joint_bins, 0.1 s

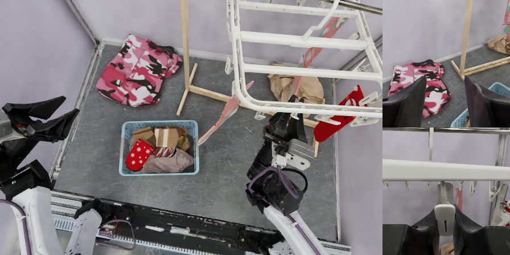R joints 34 78 50 73 40 -35, 368 -201 436, 80 -22 55, -27 -96 1, 14. L joints 42 57 44 42 70 -27, 293 348 372, 85 -49 18, -50 -86 0, 48. Camera 149 0 858, 28 5 -96, 17 -99 0

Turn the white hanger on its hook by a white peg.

117 120 124 119 112 141 35 128 128 128 128 128 128 141
